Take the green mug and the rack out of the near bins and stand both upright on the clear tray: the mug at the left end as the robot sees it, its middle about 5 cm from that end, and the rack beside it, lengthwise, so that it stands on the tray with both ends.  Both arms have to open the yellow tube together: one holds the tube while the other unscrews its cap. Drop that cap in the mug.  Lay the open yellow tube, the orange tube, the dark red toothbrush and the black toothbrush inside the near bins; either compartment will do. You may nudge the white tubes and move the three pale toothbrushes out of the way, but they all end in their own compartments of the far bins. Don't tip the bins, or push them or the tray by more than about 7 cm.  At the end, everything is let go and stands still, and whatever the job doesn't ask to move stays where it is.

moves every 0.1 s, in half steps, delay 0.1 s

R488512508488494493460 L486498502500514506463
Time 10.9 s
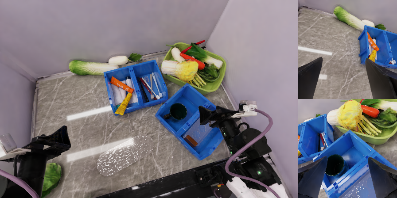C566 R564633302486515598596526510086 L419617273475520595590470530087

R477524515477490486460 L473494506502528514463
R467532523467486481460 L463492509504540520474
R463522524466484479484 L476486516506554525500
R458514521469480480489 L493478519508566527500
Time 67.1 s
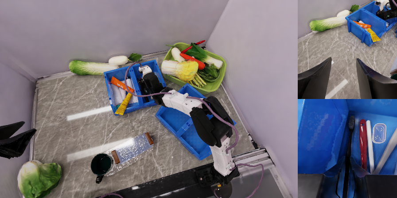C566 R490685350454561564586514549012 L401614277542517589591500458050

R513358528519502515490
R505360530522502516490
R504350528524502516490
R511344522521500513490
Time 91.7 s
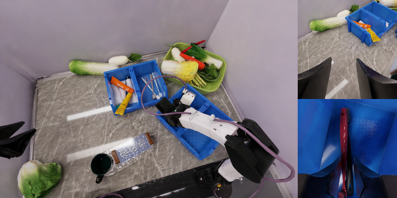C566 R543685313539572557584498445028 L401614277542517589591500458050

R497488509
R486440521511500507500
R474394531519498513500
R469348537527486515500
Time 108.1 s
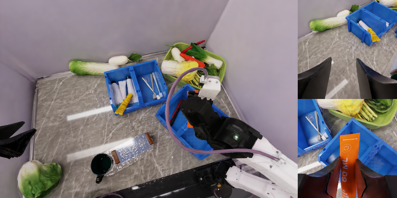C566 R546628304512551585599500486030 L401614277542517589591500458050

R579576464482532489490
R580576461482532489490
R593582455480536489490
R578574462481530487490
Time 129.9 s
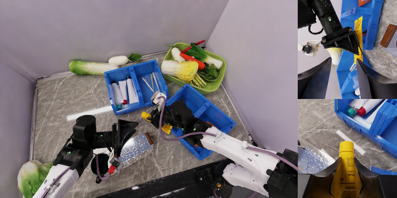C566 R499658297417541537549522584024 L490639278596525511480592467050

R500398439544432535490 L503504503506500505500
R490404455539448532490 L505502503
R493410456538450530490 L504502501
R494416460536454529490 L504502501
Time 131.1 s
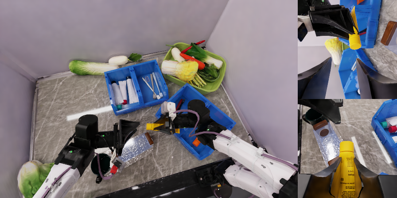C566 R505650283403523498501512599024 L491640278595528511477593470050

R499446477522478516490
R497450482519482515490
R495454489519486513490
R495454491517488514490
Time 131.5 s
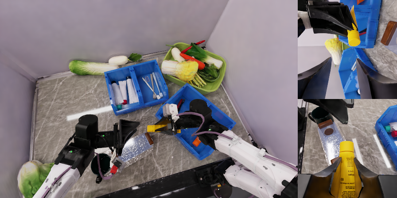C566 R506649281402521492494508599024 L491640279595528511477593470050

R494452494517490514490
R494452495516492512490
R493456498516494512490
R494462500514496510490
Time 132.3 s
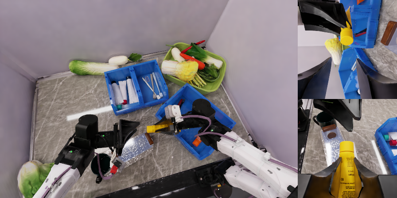C566 R505643279402516489489501599024 L491640279595528511477593470050

R499504502
R498506501
R498506501
R500506500
R501506504
R501506502
R501506502
R500506500
R501506502
R501504502
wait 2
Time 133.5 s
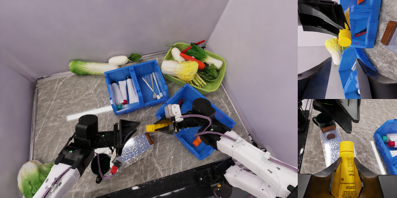C566 R505642280402516489489501599024 L491640279595527511477593470050

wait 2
L508502500513502500500
L516504499525502501500
L524508497537504499500
L528516496542504500500
L525514499548502500500
L525506505552500499500
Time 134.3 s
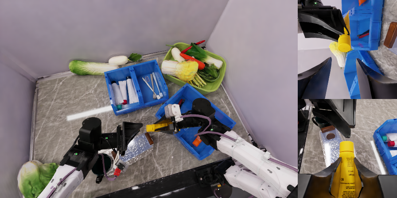C566 R505642280402516489489501599024 L495641278596525511477596482050

L530508508542500500500
L530510510530498501500
L528506510519496501500
L521506508513496502500
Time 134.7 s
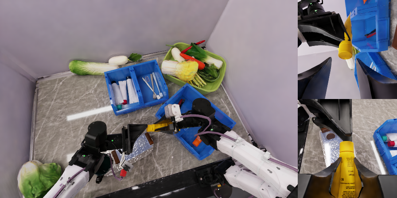C566 R505643280402516489489501599024 L499641278597522513478597498050

L516510505509494502494
L514514506504494501494
L516512505502494501495
L514514504
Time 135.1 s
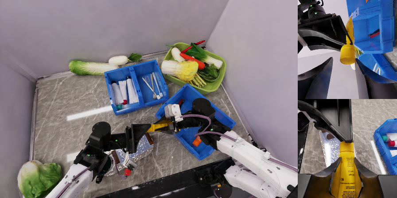C566 R505643280402516489489501599024 L503641279597522514478597502045

L512512505
L507508504
L503506503
L501504504
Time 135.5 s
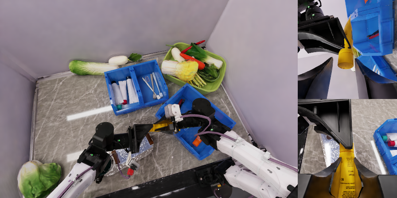C566 R505643280402516489489501599024 L504643279596523514477597501044

L501504502
L501504502
L501504502
L500506500
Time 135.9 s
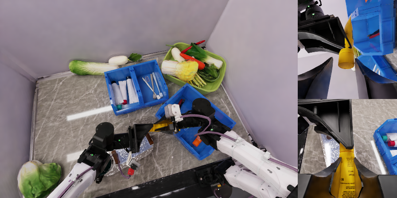C566 R505643280402516489489501599024 L504642279596522515477597502044

L498508501
L498508499
L498508499
L499504498
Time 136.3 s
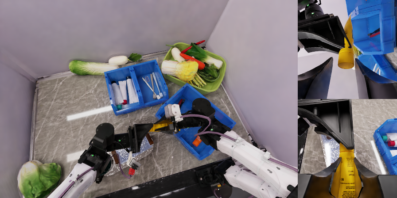C566 R505643280402516489489501599024 L504643280596522517477597502044

hold
hold
hold
L499500498500502500460
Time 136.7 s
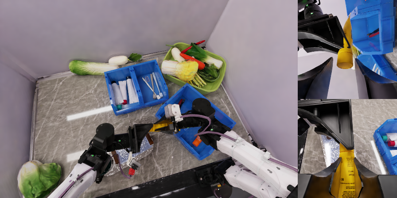C566 R505643280402516489489501599024 L504643280596523517477597502044

L499500498500502500460
L499500498500502500469
L501496498502502499472
L501496498502502499472
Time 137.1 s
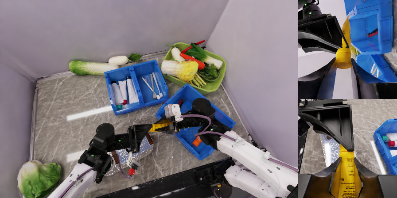C566 R505643280402516489489501599024 L504644280596523517476597501028

L501496498502502499472
L501496498455492491490
L501496498409482484490
L502496499367472476490
L500492500343466472490
R498496501 L499492498331462472490
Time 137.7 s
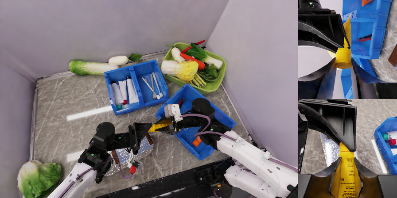C566 R505643280402517490490503599024 L504644280596523516486589457028

R498494499 L499492496326462471490
R498494499 L499492496324460470490
R500496500 L499494496324462470490
L500494494324462470490
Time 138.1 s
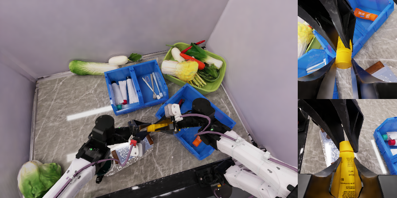C566 R505643280402516490490502600024 L504644280596523517506542409028

L502496493322462471490
R497496497 L504496493322462471490
R497496497 L508496491321462469490
R499496496 L507494489368474477490
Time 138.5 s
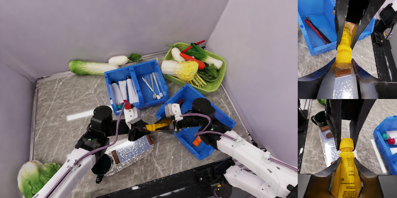C566 R506644281402517491491503600024 L503644280596522518526453416028

R501494498 L505492490414484484490
R504494499 L499488490455494491490
R509494502 L495488491475500495490
R514496504 L489486493488502495490
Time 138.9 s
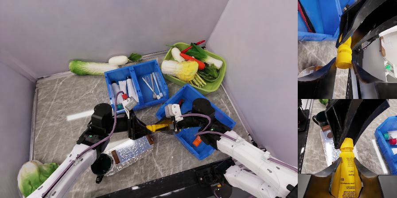C566 R506644280402516489489503599024 L503644279596523518529427438028

R521500506 L483488493493502498490
R519500507 L484488495
R519502509 L486488494
R519500507 L486488494
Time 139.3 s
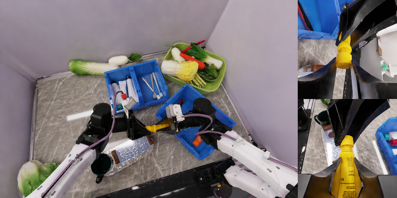C566 R507644280402516488488502599024 L503644279596522517528425440028

R516498505 L488486493
R513498502 L490486495
R510500499 L493484496
R510502497 L493482498
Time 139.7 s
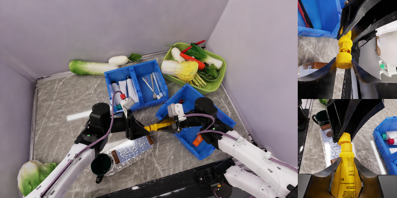C566 R508643281402515489489501599024 L501645278596523516528423442028

R510502497 L493482498
R510502497 L494482500
R507506496 L494480500
R505512496 L496482501506500498490
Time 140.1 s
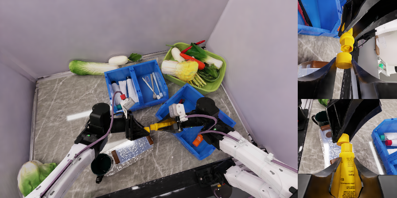C566 R508642281402515490489498599024 L501645278596523515528423443028

R503512497495500497490 L499484502506500498490
R501508498 L499490504
R500504500 L499496504
L499496504
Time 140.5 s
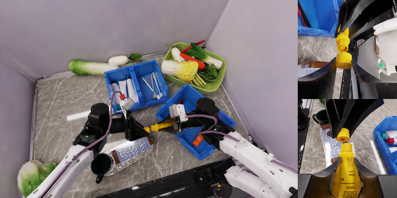C566 R509643280402515489489500599024 L501643277596523515527424442028

L499496504
L501496504
L501496504
hold
hold
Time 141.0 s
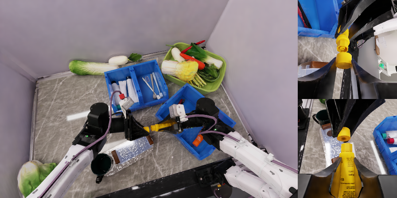C566 R509643280402515489489500599024 L501642278596522516527424441028

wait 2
R518512518505498494490 L474498495511498509490
R538524535510496491490 L447494491523496520490
R546532547512494486490 L423498475528494525490
R542526550517490487490 L416506459530494529490
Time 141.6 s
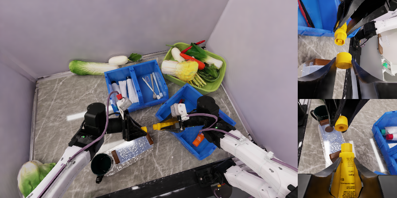C566 R514647285402520491491500600024 L495640277595525519531431435028

R532518536519484488490 L424524450523496528490
R530520529519482488490 L425550439515496529490
R529524527517482487490 L424568435507496531490
R530524529517482487490 L421572432507494531490
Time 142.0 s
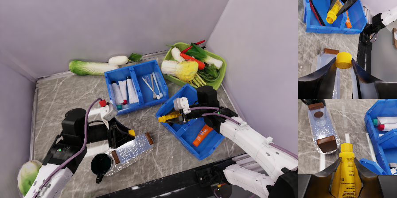C566 R519651293405528489487492599024 L484637271592530527539448424028

R530524531517482487490 L422564430509496531490
R530524531517484487490 L421562426511496530490
R530522531517484487490 L424560427509496529490
R529528527516486485490 L423562425507498529490
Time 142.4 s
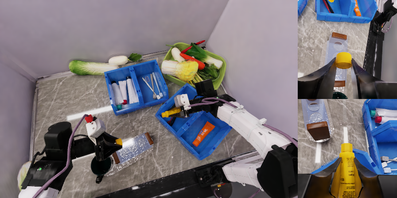C566 R522655299407534486481486597024 L473639265587536534547462420028

R527532525516486485490 L425562425506498527490
R525536522514488483490 L426564422504500528490
R522544518514488483490 L429570419506500527490
R520552519514490485490 L435572417506502527490
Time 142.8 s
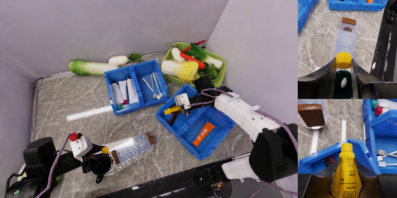C566 R526662305411542484474479594024 L459642257579542545555482419028

R515544514513492488490 L450570425503504522490
R509548510511492488490 L476578441501506518490
R506548505510494491490 L495582456500508515490
R502552499508494491490 L506584465497506511490
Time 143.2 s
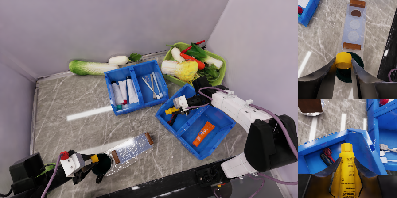C566 R528668307413547484470476592024 L451648251573546550558495419028

R501550496504494493490 L502570479499502511490
R499542496503494495490 L498560488498500507490
R499532498 L500556492495500506490
R498526494 L502554491490502503490
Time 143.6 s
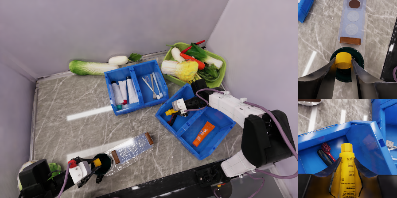C566 R528675307415550484468474591024 L451655248572547551557503418028

R498524492 L502552491488500502490
R498518492 L503544489487500500490
R500520492 L506542486487500498490
R500522492 L506536486485502498490
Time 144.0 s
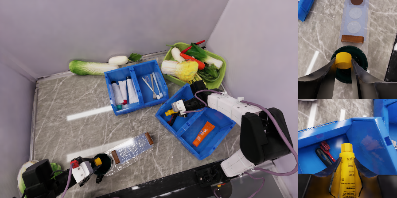C566 R528678308415550484468473591024 L451657249571548552557505418028

R499520490 L505534484485502498490
R499516490 L507532483485500498490
R499510490 L507532483485500498490
R499508490 L507530483484500496490
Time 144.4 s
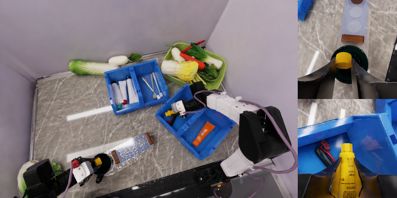C566 R528680308415550484467473591024 L451659249571548552557505418028

R499506490 L505520488489500497490
R499506490 L502510493493500498490
R499506490 L503504495
R498504492 L503502495
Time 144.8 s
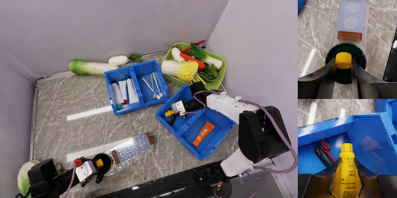C566 R529680308415550484467473590024 L451662247571550549556502417028

R498502494 L503502495
R498500494 L501500498
R498500494
R499500496
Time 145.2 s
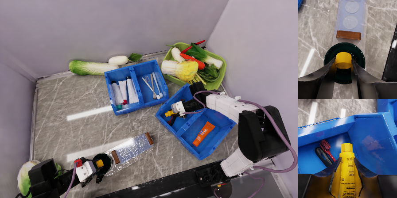C566 R528681307415550483467473590024 L452662247571550549556500417028

hold
hold
hold
hold
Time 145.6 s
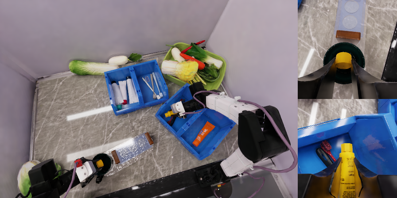C566 R528681307415550483466474590024 L452662247571551549556500417028

hold
R500498500500502500525 L500498500500500500518
R500498500500502500525 L500498500500500500518
R500498500500502500524 L500498500500500500517
hold
R499498504
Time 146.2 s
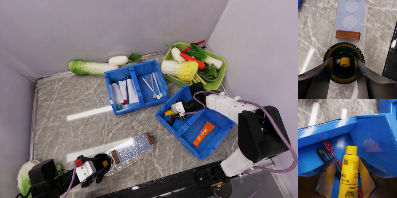C566 R528681306415550483466475591048 L452662247571551549556500417045

R499496504
R499496502
R506470505
R512442505
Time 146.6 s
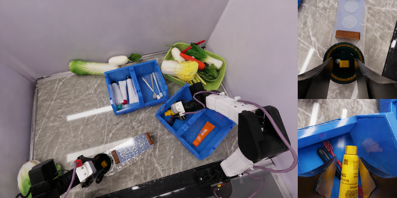C566 R528681306415550483467475591048 L452662247571551548556500417045

R515408508 L494476500
R519380513 L488454495500498500500
R520362511506500500500 L484426495
R526358503 L483412491
